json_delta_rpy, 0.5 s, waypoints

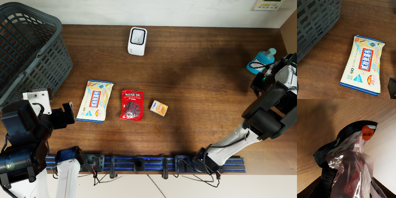R 333 -539 76, 19 -15 -97, -53 -84 2, 43. L 167 280 256, 73 14 -67, 19 -98 1, 95. Camera -29 -26 843, 37 -1 -93, 1 -100 1

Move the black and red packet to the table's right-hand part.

{"right": {"position": {"x": -3.9, "y": -66.2, "z": -11.3}, "rotation": {"roll": -2.2, "pitch": -4.2, "yaw": -1.8}, "grip": 0.00}, "left": {"position": {"x": 0.2, "y": 0.1, "z": 0.0}, "rotation": {"roll": 0.0, "pitch": -0.1, "yaw": -0.1}, "grip": 1.00}}
